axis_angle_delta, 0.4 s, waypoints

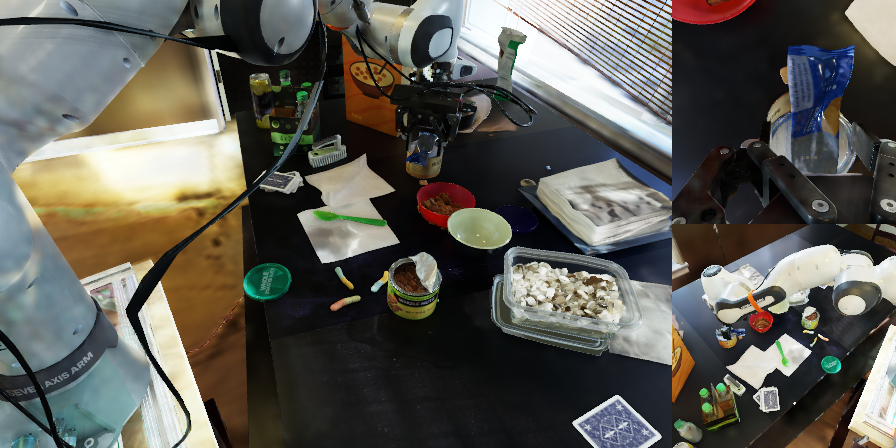R 753 204 70, 1 0 -100, -55 83 0, 70. Camera 148 -411 553, 39 66 -64, 85 -53 -3

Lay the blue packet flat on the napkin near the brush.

position: -0.1 0.0 0.4; rotation: -0.25 0.48 0.84 0.6; gripper: 3.3
